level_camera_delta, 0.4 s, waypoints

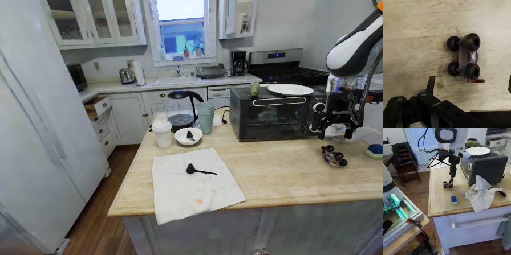R 503 334 480, -2 97 -23, -100 -1 5, 88. Camera 417, -3 46 89, 100 7 0

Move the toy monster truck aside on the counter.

R501559492502500499499
